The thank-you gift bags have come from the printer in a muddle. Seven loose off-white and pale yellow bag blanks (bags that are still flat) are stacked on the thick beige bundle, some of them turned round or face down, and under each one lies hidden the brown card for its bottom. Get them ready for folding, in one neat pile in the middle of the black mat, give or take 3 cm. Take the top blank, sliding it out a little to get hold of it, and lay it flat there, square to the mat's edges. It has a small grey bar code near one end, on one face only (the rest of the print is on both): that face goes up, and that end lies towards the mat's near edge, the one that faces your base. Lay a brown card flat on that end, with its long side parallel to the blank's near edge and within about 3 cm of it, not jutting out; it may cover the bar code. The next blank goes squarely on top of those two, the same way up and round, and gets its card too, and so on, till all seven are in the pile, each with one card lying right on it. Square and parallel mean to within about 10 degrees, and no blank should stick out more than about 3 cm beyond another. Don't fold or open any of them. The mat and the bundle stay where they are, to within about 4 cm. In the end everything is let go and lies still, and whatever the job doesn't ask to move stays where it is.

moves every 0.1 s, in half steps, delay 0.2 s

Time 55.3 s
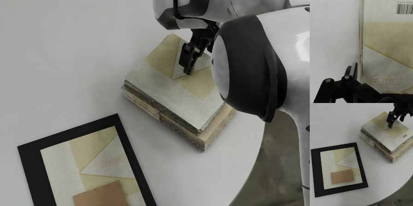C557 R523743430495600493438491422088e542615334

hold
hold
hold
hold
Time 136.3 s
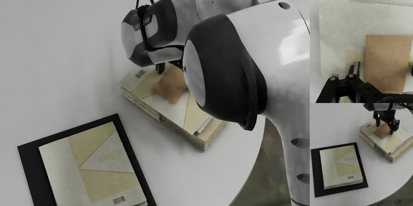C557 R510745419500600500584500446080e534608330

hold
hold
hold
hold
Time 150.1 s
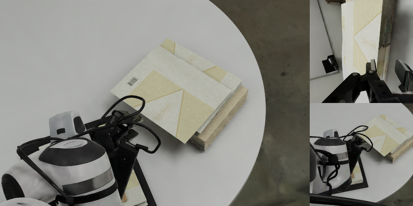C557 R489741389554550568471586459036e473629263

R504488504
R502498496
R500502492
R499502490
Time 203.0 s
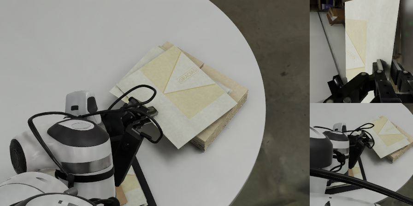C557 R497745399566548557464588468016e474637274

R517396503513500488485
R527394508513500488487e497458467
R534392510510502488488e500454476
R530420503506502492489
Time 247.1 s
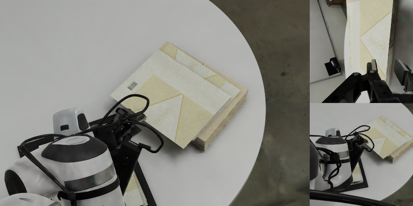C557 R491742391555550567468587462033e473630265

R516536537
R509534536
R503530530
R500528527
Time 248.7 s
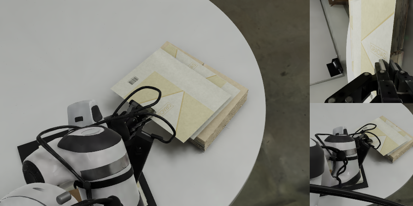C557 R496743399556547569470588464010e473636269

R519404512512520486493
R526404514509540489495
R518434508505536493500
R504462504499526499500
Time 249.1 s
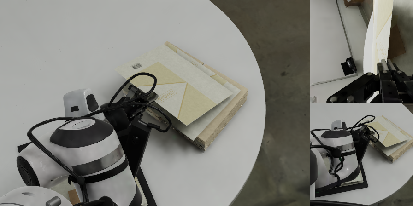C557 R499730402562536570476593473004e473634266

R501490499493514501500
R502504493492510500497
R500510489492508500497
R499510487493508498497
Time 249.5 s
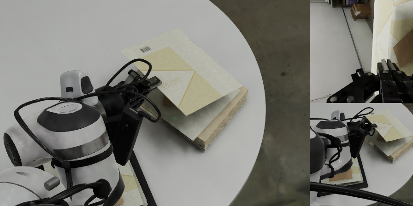C557 R500722404569532565475595479004e474630269

R498506491494506500497
R497502497
hold
hold
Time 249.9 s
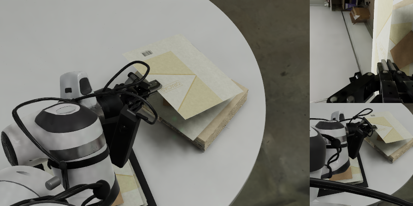C557 R500723402571533562475594478004e474629270

hold
hold
hold
hold
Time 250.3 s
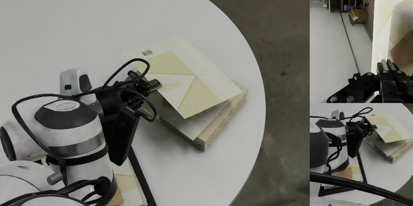C557 R500723403571534561474594477004e474628271

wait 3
R495484518492498512497
R492468535484498523497
R480438570464498550497
R475410599449500572497
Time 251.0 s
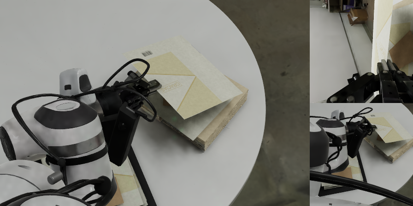C557 R500723403571536561473593476003e476626273

R469392613434506591497
R462384612427508603497
R461402582447504581497
R458418552453508573497
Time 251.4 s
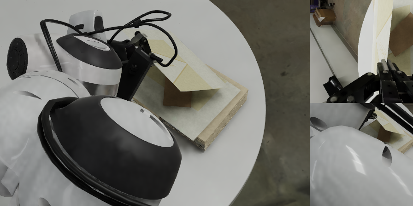C557 R497715416557569545446572457003e487607289

R450458514451512567497
R434500485446530569497
R438512483446544569497
R443516482447566563497
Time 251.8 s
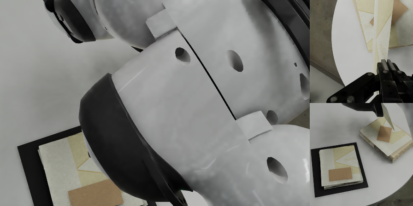C557 R494698425523596519420529448003e513589307

R444516484445580559497
R443522485441596549497
R440530482439604540497
R444538478435608527497
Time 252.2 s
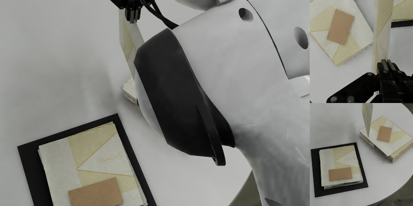C557 R486694420486598489404484476003e523591316

R447544472433608519497
R452548457427612510497
R456550443422616504497
R463556422414620498497e510480490
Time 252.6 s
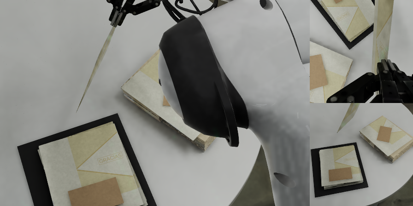C557 R477693416457586474412467535003e528595321

R471558404407620494497e509464478
R480556393404616485497
R490552389405612476497
R496554387405608462497
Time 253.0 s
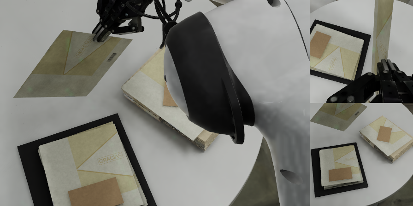C557 R469697407437572470449491585003e529594321

R500556385406604451497
R503562383403606437497
R509566386405604430497
R516558411430580442497
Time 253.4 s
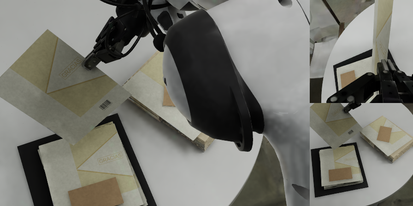C557 R465700393432567470497539592003e528588316

R523562416437580441497
R530568418437586435497
R534574425443580438497
R532576432454568444497
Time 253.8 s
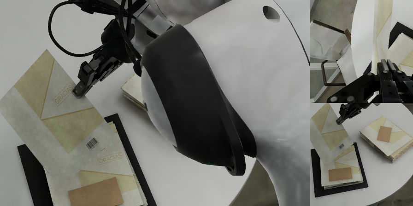C557 R462705380438572469544565563003e523584309

R536576453472544461497
R539578472484528471497
R539572486492518480497
R538572494495512483497
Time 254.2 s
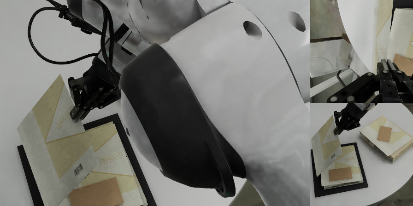C557 R461712372444577469570564532003e520583306

R533564497498510486497
R528556498496510487497
R525548501498510489497
R524542502498510489497
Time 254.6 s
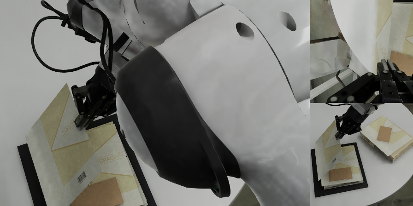C557 R463716371446578469573562529003e519583306

R524540502499508490497
R524540502499508490497
R521536499499508490497
R516526499499506493497
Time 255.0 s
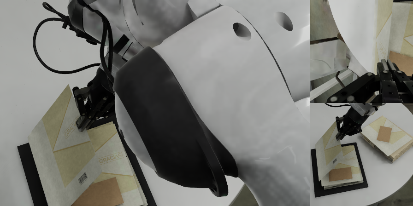C557 R464717371446579470574561528003e518584307

R507514496
hold
R499496499
R499494499
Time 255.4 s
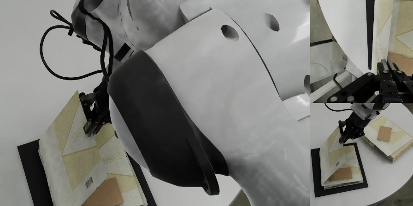C557 R466722371448580471577559525003e517586308

R500494500
R500494500
R500494500
R500494500
R499494499
R499494499
R500496497
R500498497
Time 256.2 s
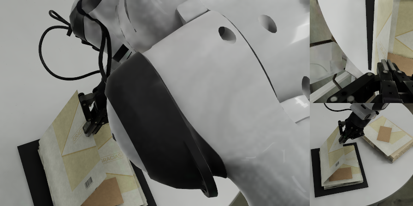C557 R466722371448581471577558526003e517586307

hold
hold
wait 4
R500502500
R500506500
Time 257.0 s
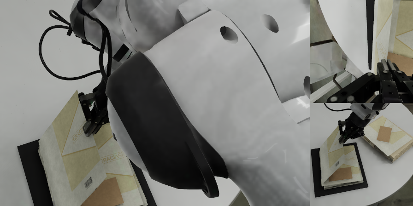C557 R466721371448581471577559525003e517585307

R500512500
R503518500
R517530506
R528542512
R542566519501498499517
R551586523501498499517
R549600523503498500521
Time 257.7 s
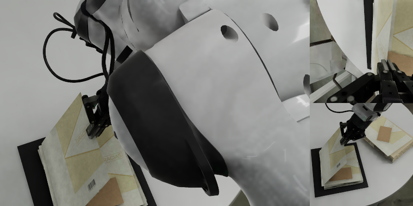C557 R468723370448580471577559525004e517586308

R542608524501498501511
R527606524501496501505
R517600525
R506590524
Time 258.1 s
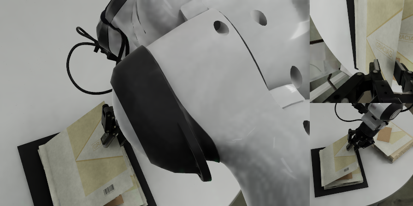C557 R477734371448580471577559524026e517592313

R499582523
R502560523
R507542526
R519516532
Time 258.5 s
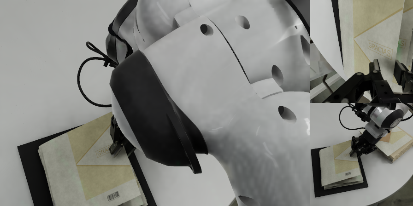C557 R479745371448580470577559524027e516599318

R527496538
R526458534506498497500
R523426525505496493500
R516428515511488485514
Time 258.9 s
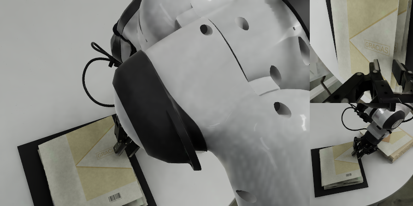C557 R482746374448581471578558524027e517600319

R513442505515480475514
R521472508530458467521
R529496517543438461511
R541510533550410457517
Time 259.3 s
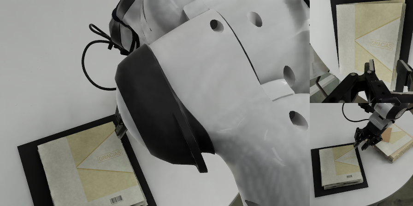C557 R484736379454585475579552532041e517594315

R549514547554390455508
R556514560550374459512
R560516570541364462500e469524493
R562520573529362470507e487528515
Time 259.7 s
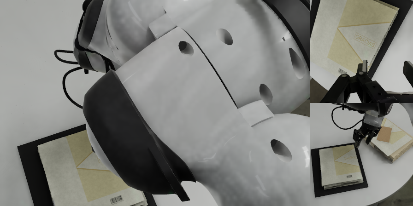C557 R488736383481597484563524574059e511592309

R561522577521364478500
R558522583512362489506
R553522590506360497500
R553522598501350501506
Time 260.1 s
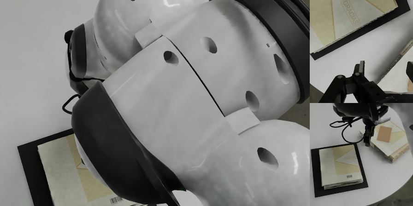C557 R496736392501600496502504600067e510593309

R553520604501344504500
R550522604501344504505
R544524601501348504500
R535528588500370503505
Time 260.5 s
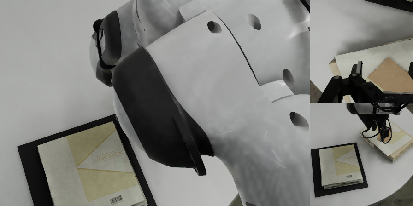C557 R505736403502600499434502575073e519595316

R527532576500392503500
R511544553500426500500
R501556534499454499500
R495566521497474497500
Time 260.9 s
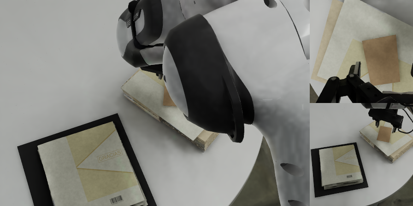C557 R512737414499600501403499522078e529598323

R492572518499484496500
R495564518500490497500
R498554521500492497500
R501540521502492496500
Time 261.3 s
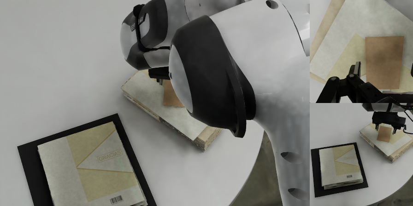C557 R512743415499600499401499511078e530603327

R499528523503492497500
R501522521503492497500
R502520520501494499500
R501520518501494499500
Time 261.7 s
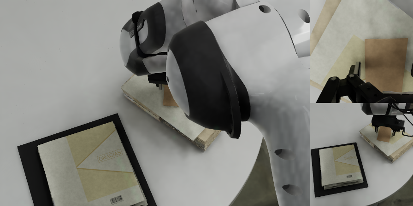C557 R511747415499600499401499510078e529606328

R501520518501494499500
R501518516500494497500
R500514511
R500508506
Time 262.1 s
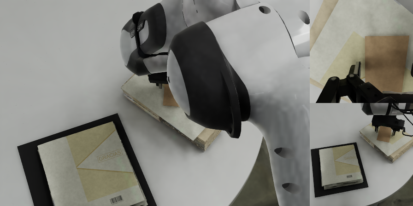C557 R512748416499600500400499508078e530607328

hold
hold
R500494497
R502494496
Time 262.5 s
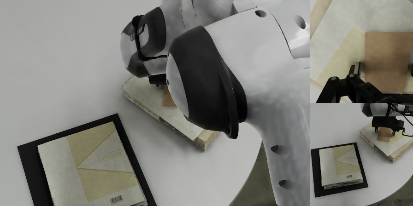C557 R511750418500600500400500507078e530609330

R502496493
R502496493
R500496494
R502496496
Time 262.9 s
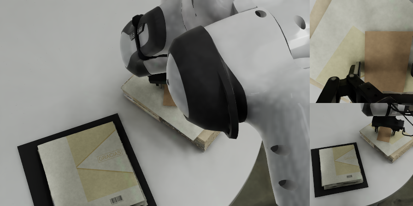C557 R511750418500600500400500507078e530610330

R500496497
R500496497
R500496497
R500498497
R500500497
hold
R500502497
R500504497
R500504497
R500504497500500500469
R500502497500500500469
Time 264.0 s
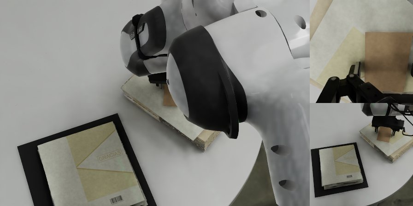C557 R511750418500600499400500507078e530609329

R500502497500500500473
R506504497500500500483
R507498496500500500486
R506492497500500500486
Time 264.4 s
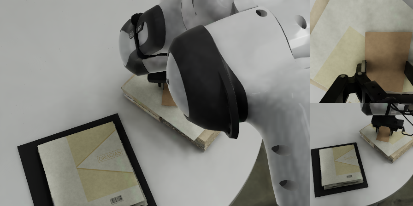C557 R511749418500600499400500507062e530609329

R504468496500500500486
R503444494
R486440467499474499490
R467442438499450499490
R435456391497412500490
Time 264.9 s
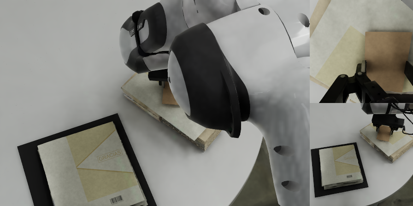C557 R511746418500600499400500505062e530607328

R412466355496386501490
R399474338497368503490
R399476332497360503490
R407480338498362504490
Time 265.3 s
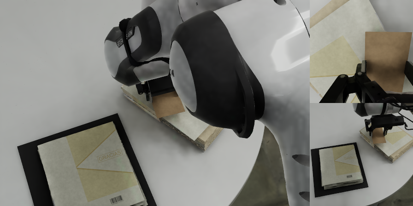C557 R501742404501600496408500462062e530598324

R414484345498366507490
R415492352497366508490
R415498355497366508490
R423506375498382510490
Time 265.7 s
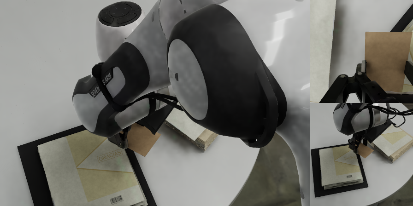C557 R484741378503600493457495410062e529591318

R432512394498398510490
R451530426500424508490
R464546452500444508490
R473554476501466507490
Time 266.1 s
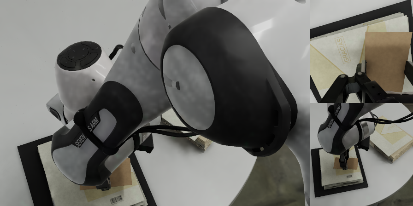C557 R473743357505600491516491402062e527589316

R478560491501480507490
R483552502503490506490
R484542512504496504490
R482528519504498504490
